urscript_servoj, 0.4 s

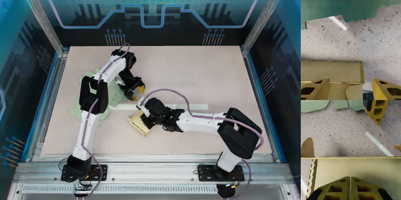R joints 55 95 51 -2 5 4, 251 41 76, 45 53 -72, 77 -64 0, 0. L joints -21 140 124 -86 31 -68, 372 73 60, -35 -40 -85, 77 -64 -1, 49. Camera -167 7 946, 50 0 -86, 0 -100 0
servoj([0.9676, 1.6591, 0.8910, -0.0382, 0.0817, 0.0739]) # right
rq_move(255) # right
servoj([-0.3585, 2.4496, 2.1712, -1.4970, 0.5328, -1.1897]) # left
rq_move(122) # left

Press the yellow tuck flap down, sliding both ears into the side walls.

servoj([0.9659, 1.6760, 0.9053, -0.0284, 0.0820, 0.0768]) # right
rq_move(119) # left
